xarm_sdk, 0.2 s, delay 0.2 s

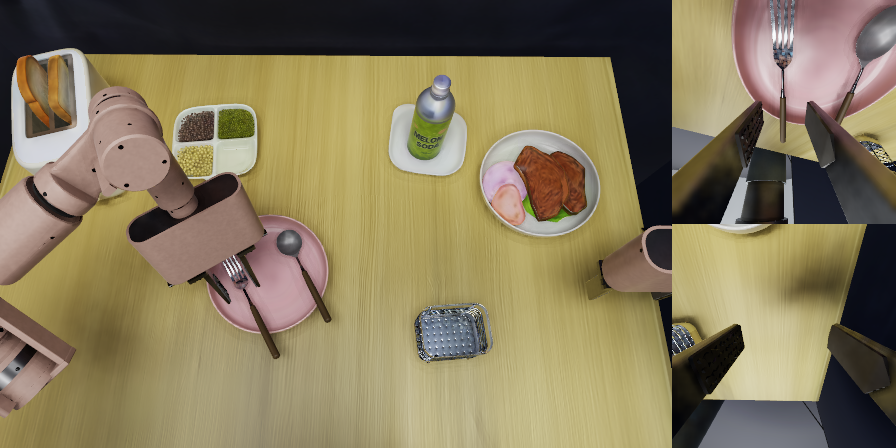R 427 -378 122, -1 0 -100, 2 -100 0, 82. L 425 177 90, -32 -20 -93, 53 -85 0, 41. Camera 261 -3 802, 35 5 -94, 4 -100 -4
right.set_servo_cartesian([427.4, -377.6, 122.3, -179.8, 0.4, 1.3])
right.set_gripper_position(846)
left.set_servo_cartesian([425.4, 177.5, 90.4, -180.0, 21.9, 32.2])
left.set_gripper_position(425)

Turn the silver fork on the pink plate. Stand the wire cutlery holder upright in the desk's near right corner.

right.set_servo_cartesian([405.3, -275.4, 139.0, -179.9, 6.9, 5.7])
right.set_gripper_position(680)
left.set_servo_cartesian([420.1, 176.4, 76.9, -179.9, 21.9, 31.7])
left.set_gripper_position(296)
